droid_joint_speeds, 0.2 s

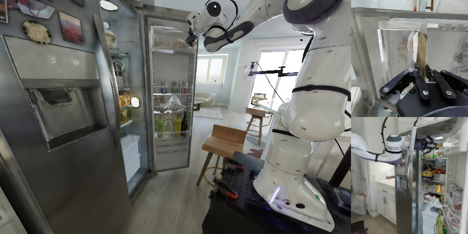R joints 3 -5 -28 -96 -69 166 -25, 652 -320 1495, 77 -63 -12, -9 7 -99, 20. Camera 133 544 1203, 55 -77 -31, -81 -59 3

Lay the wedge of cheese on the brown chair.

[0.02, -0.01, -0.01, 0.00, 0.01, -0.01, -0.01, 1.00]
